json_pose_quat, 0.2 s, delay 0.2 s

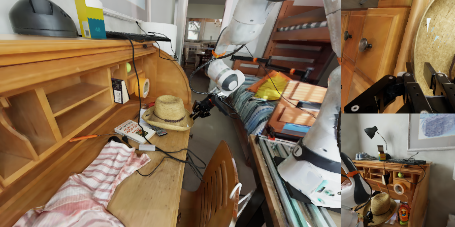R 429 -291 32, 59 25 -77, 70 32 64, 24. Camera 362 442 443, 24 -84 -48, -95 -31 7
{"arm": {"position": [0.429, -0.291, 0.032], "rotation": [0.190, 0.512, 0.789, 0.282], "gripper": 0.024}}

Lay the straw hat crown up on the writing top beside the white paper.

{"arm": {"position": [0.384, -0.306, 0.088], "rotation": [0.186, 0.510, 0.792, 0.281], "gripper": 0.071}}
